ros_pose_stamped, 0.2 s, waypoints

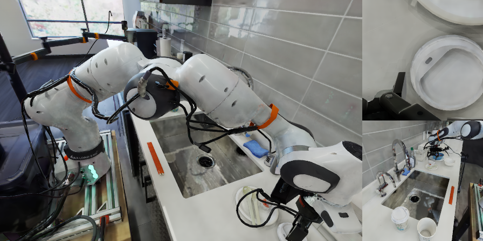R 589 -491 42, -1 0 -100, 91 42 -1, 88. Camera 126 -602 628, 33 76 -56, 93 -36 6
pose: {position: {x: 0.5894, y: -0.4906, z: 0.0420}, orientation: {x: -0.538, y: -0.843, z: 0.002, w: 0.004}}
gripper: {position: 0.0879}

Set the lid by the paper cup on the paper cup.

pose: {position: {x: 0.5960, y: -0.4988, z: 0.0264}, orientation: {x: -0.530, y: -0.848, z: 0.002, w: -0.002}}
gripper: {position: 0.0882}
